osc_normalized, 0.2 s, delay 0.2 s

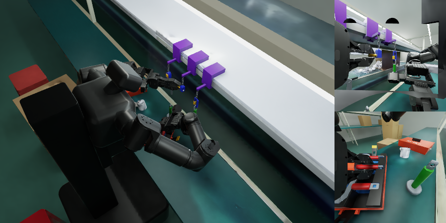R 211 34 43, -37 61 -71, 42 -57 -71, 18. L 420 53 289, 63 -78 -1, 0 1 -100, 14. Camera -234 -789 1292, 37 54 -76, 82 -57 -1

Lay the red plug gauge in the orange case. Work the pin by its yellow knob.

[0.005, 0.003, 0.002, 0.000, 0.000, 0.000, 1.00, 0.000, 0.000, 0.000, 0.000, 0.000, 0.000, 1.00]
